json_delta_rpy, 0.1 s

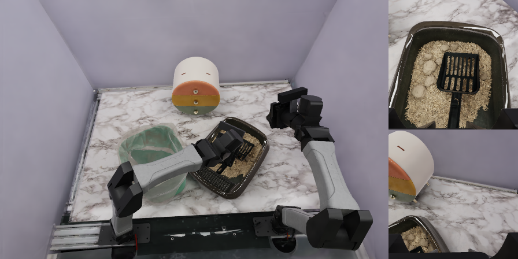R 364 -304 234, 84 21 -49, 25 -97 2, 44. L 248 -108 138, 53 -41 -74, -57 -82 5, 44. Camera -115 25 925, 54 -1 -84, -5 -100 -1

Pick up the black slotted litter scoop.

{"right": {"grip": 0.59}, "left": {"position": {"x": 0.1, "y": -0.1, "z": -3.6}, "rotation": {"roll": -0.1, "pitch": 0.0, "yaw": 0.0}}}
